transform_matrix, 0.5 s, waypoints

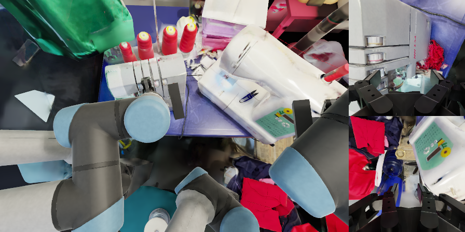R 290 -345 714, 9 -49 -87, 98 17 0, 34. L 313 121 588, 40 21 -89, -79 -41 -46, 85. Camera 148 6 1112, 24 5 -97, 24 -97 1
right matrix: -0.152 0.985 0.086 0.290 0.852 0.174 -0.493 -0.345 -0.501 -0.001 -0.866 0.714; gripper: 0.034
left matrix: 0.465 -0.788 0.404 0.313 -0.886 -0.413 0.213 0.121 -0.001 -0.456 -0.890 0.588; gripper: 0.085

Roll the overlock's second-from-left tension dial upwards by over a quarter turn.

right matrix: -0.151 0.985 0.086 0.291 0.853 0.173 -0.493 -0.346 -0.500 -0.001 -0.866 0.714
left matrix: 0.466 -0.788 0.402 0.300 -0.885 -0.414 0.212 0.116 -0.001 -0.455 -0.891 0.568
